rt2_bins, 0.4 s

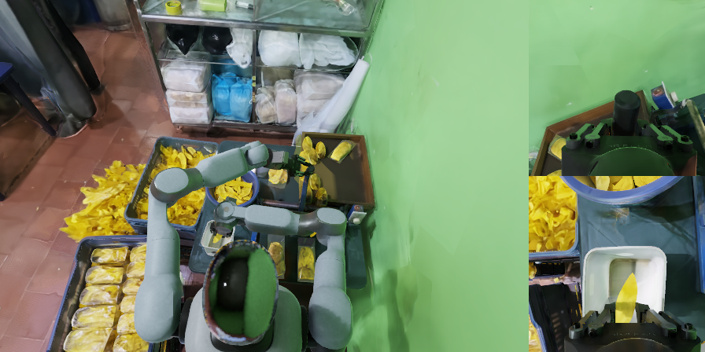R 390 163 177, 12 22 -97, -11 -97 -23, 25. L 640 -219 362, 21 -81 -55, -89 7 -45, 29. Camera -105 -36 1387, 56 2 -83, 7 -100 3

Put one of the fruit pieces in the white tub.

0 133 136 95 129 129 128 206 128 128 128 128 128 128 255
